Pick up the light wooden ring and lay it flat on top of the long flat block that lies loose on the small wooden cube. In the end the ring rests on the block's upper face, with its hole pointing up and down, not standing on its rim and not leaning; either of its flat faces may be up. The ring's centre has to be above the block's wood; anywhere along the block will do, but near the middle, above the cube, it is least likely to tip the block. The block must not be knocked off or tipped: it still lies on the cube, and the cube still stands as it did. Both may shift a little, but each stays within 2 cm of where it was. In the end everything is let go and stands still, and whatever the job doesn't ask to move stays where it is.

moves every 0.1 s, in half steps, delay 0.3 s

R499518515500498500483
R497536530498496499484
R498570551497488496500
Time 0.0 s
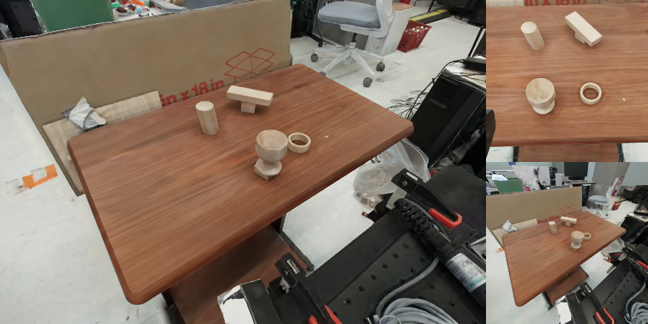C544 R542510310457567560583503556087

R498594563496480495505
R500610568496476495500
R498612567496474495500
R495612565497474494500
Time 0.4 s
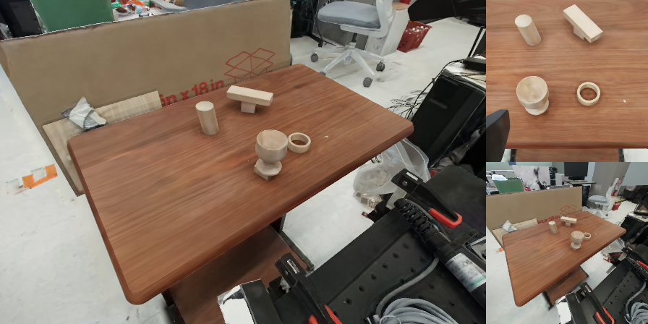C544 R542520317455569557580503560070

R494614562495474493500
R484612560496476495500
R475608559497480496500
R474582545499490497500
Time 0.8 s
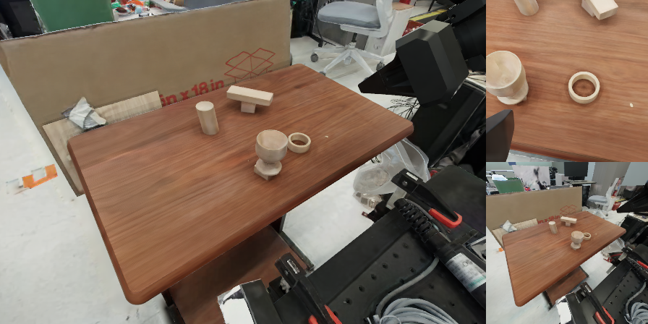C544 R541543329448573545568504573069

R475558530
R485524515
R494506506
hold
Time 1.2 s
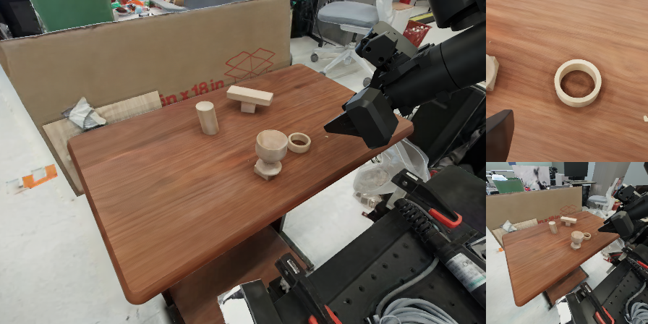C544 R537563338445575537559504580069

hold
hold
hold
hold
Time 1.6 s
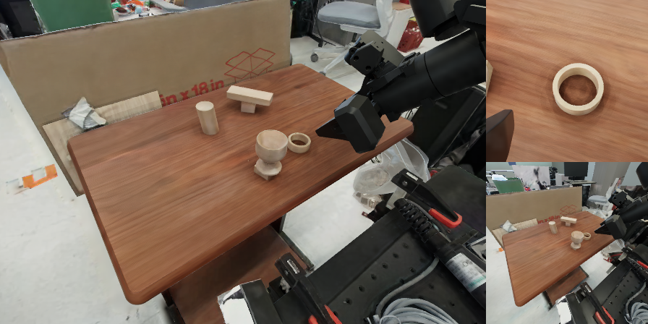C544 R536565340445575537560504580069

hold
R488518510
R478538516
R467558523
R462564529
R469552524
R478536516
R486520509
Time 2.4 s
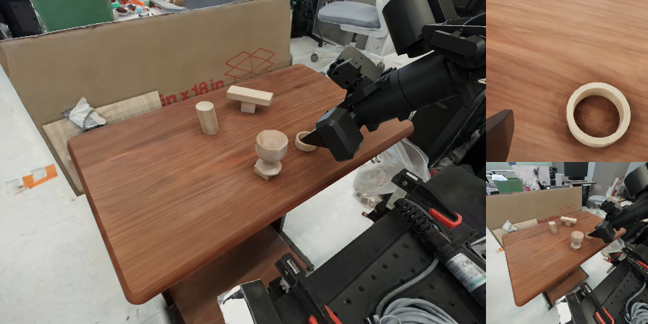C544 R530575344445575537560504580069

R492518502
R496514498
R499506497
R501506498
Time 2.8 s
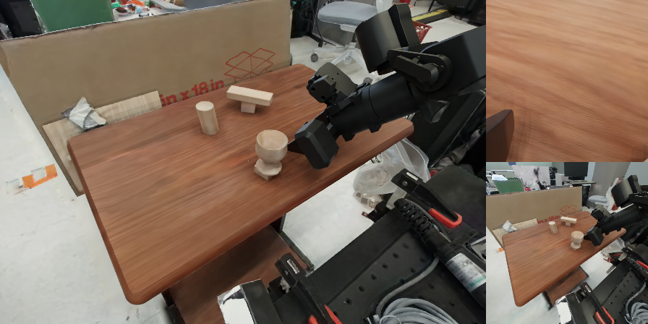C544 R527579346445574538559503580069

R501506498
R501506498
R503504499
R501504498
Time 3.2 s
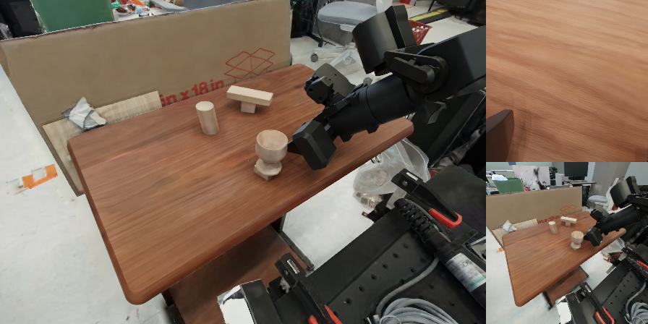C544 R526580346445574538559503580069

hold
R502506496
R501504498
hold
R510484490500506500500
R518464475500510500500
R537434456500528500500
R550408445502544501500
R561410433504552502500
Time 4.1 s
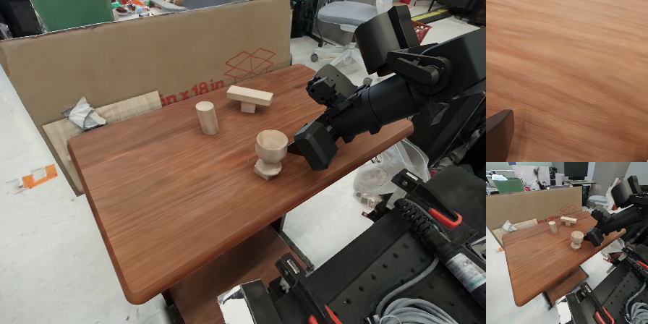C544 R529578344447576538563504578069

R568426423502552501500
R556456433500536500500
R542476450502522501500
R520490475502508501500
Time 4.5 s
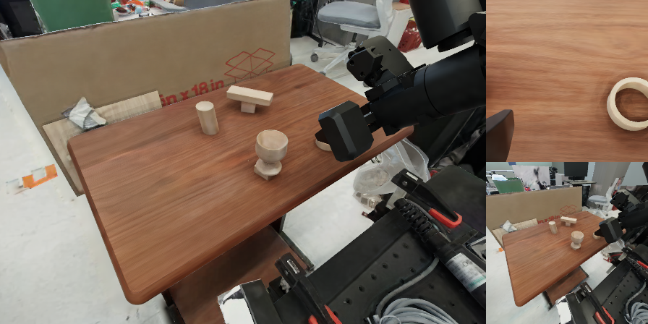C544 R540562331463575554584502554069

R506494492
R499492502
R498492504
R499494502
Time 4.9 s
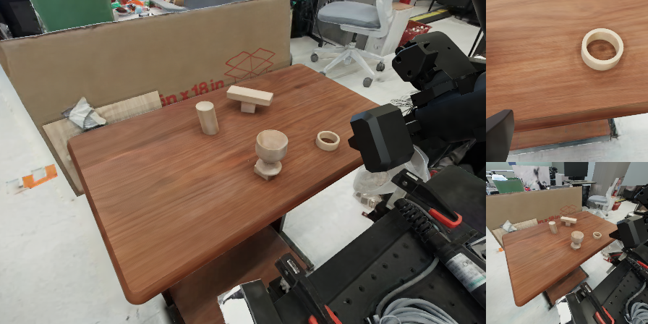C544 R546559324469576558589502545069

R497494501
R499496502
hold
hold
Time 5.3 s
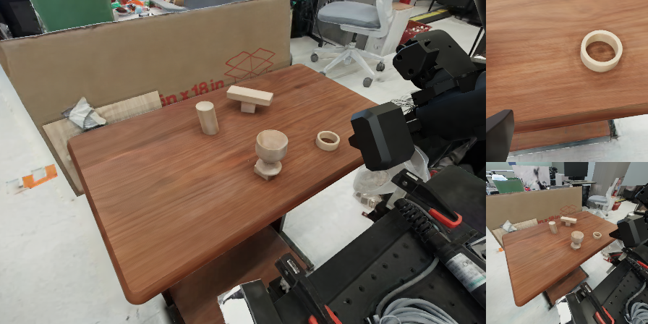C544 R546559324469575558589502545069

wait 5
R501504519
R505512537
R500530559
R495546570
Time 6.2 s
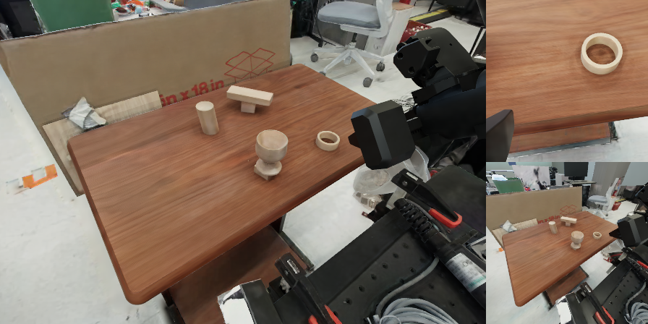C544 R546559325469575558589502545069

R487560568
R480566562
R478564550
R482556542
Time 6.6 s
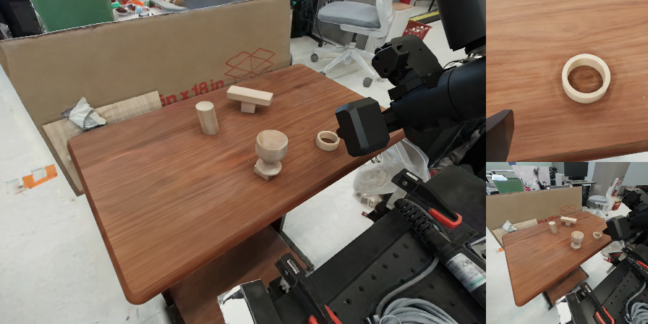C544 R545565337468575558589502545069

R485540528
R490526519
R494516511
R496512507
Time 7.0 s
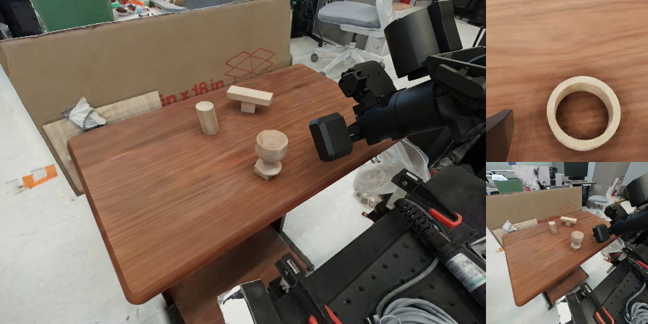C544 R541578347468575558589502545069

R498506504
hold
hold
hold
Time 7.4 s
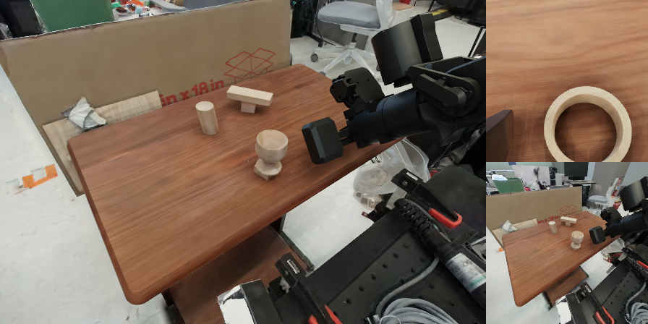C544 R540580348468575558589502545069

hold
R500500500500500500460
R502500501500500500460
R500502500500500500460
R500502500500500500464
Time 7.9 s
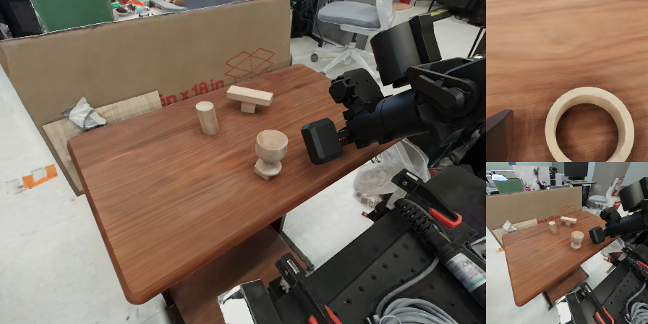C544 R540581348468575558589502546055

R502500501500500500466
R501502498500500500466
R498500499500500500466
R497484501
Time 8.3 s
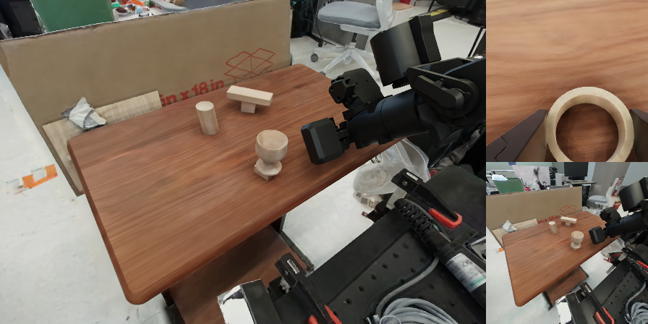C544 R540581348468575558589502546035

R495464502
R478436511500498500490
R463416519502496501490
R438414531502494501490
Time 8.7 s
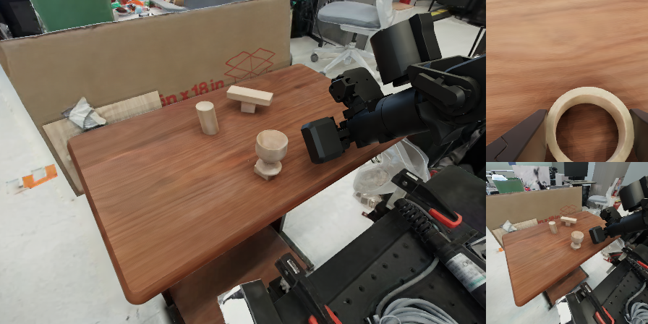C544 R540578348468575558589503546035

R422426540501492498490
R410446545501492498490
R407462543500494500490
R428480534
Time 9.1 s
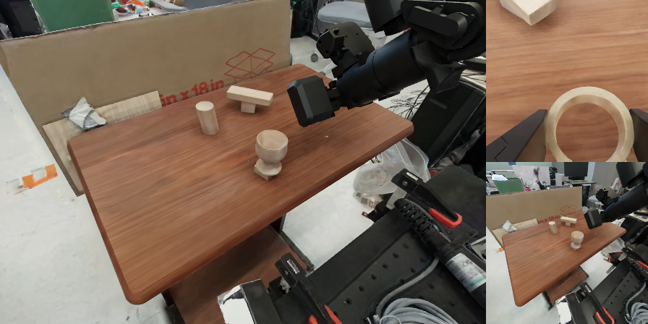C544 R531564353466575557587502549035

R449492523
R476500512
R493500505
hold
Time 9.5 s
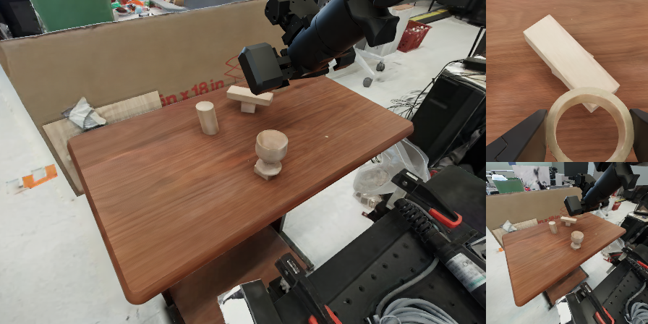C544 R514559360465576555585502552035

hold
hold
hold
hold
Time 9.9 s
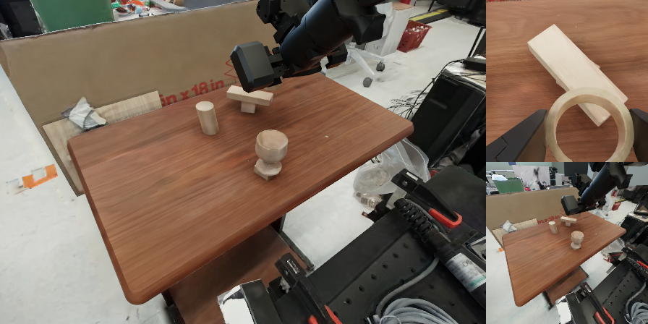C544 R513559362465576555586502552035

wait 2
R491504513
R481508526502498501490
R474516540
R468524547
R471528541
R476530532
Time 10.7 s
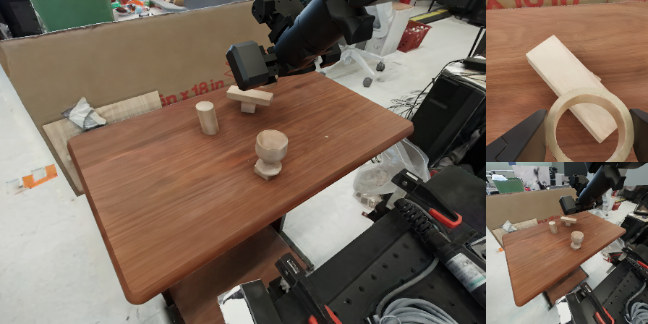C544 R510561366465575556585502552035

R487528520
R493522512
R497512505
R499510502
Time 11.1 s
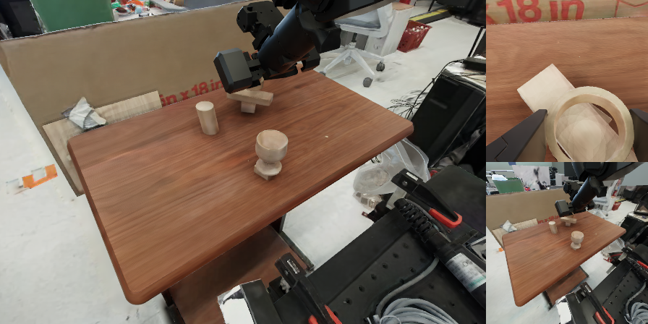C544 R505567373465575555585502552035

R500506500
hold
hold
hold
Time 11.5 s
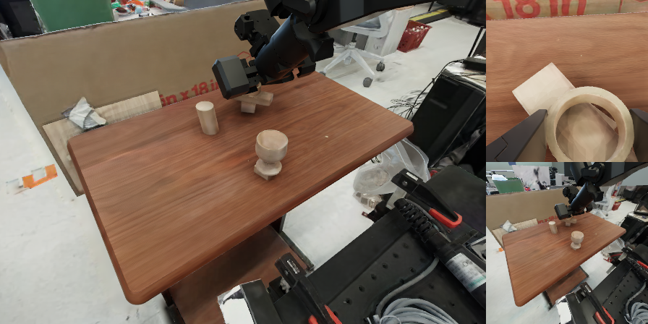C544 R505569374465575556585502552035

R500500500500500500524
R502500501500500500524
R500498500500500500523
hold
R504488493
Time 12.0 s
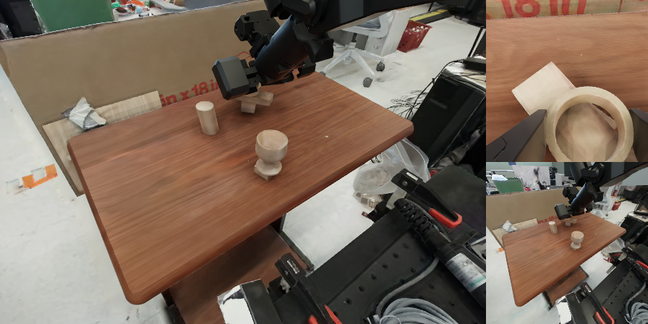C544 R505569374465575556585502552055

R508480484
R518456471
R526444460
R531436455
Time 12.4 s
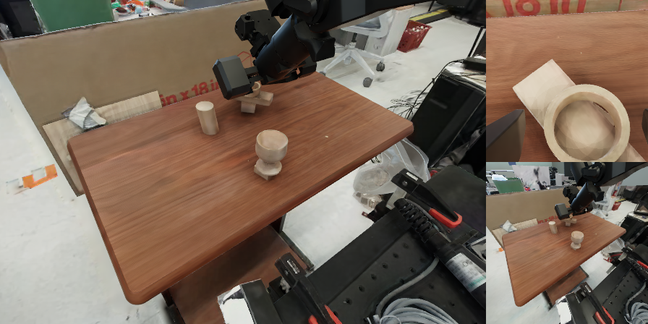C544 R505568373465576555585502552057

R529434454
R522448462
R518464471
R509484487
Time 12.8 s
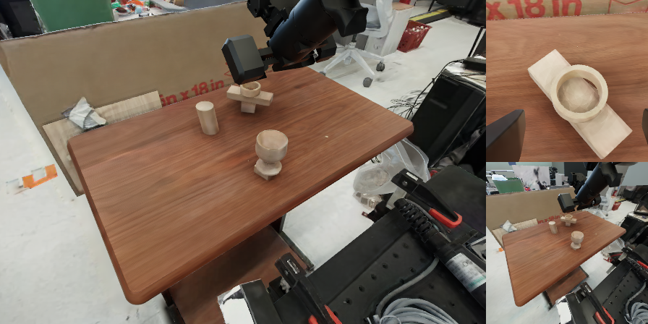C544 R511555364465575556585502552057

R505494496
R500500500
hold
hold
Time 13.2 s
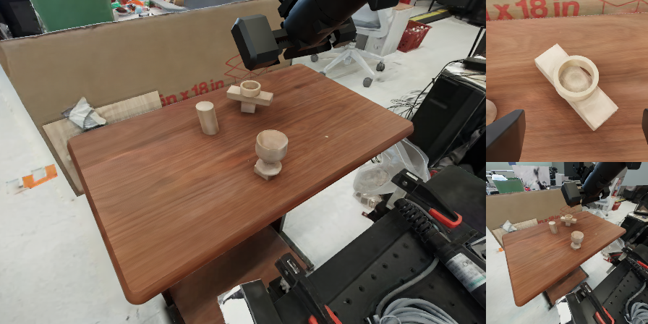C544 R513550361465575556585502552057

hold
hold
hold
hold
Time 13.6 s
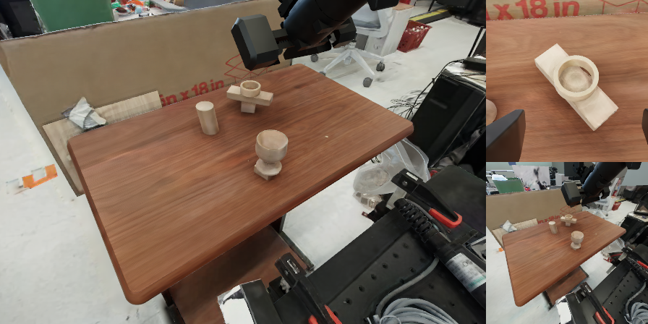C544 R513550361465575556585502552057

hold
hold
hold
hold
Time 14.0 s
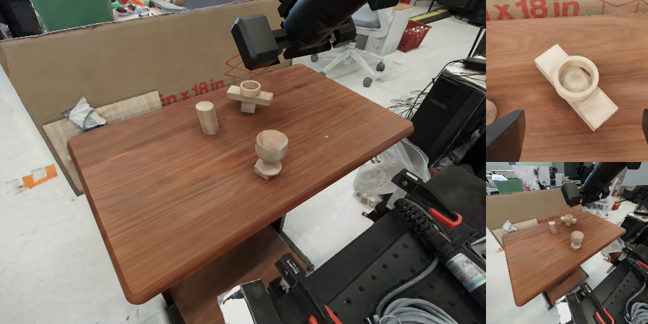C544 R513550361465575556585502552057

hold
hold
hold
hold
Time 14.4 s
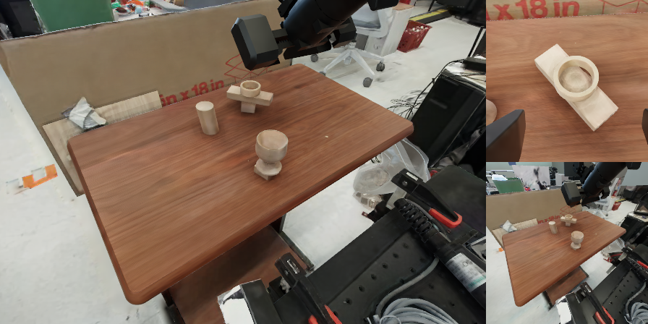C544 R513550361465575556585502552057

done
